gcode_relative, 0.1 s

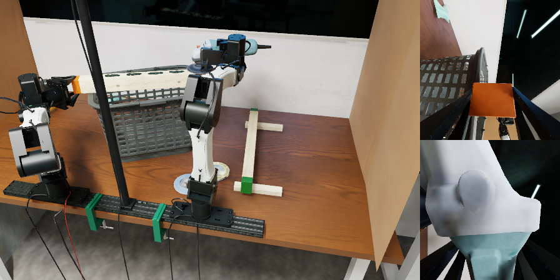R 474 -226 406, 89 45 1, 0 -1 100, 62. L 275 273 306, 95 -32 -1, 1 1 100, 54. Camera -777 -413 853, 81 14 -56, 18 -98 1

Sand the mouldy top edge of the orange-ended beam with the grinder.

T1 G91 G1 X-2.4 Y5.5 Z2.0 A-0.1 B-0.2 C-0.4 S21.2
T2 G91 G1 X0.0 Y0.0 Z0.0 A0.0 B0.0 C0.0 S14.3
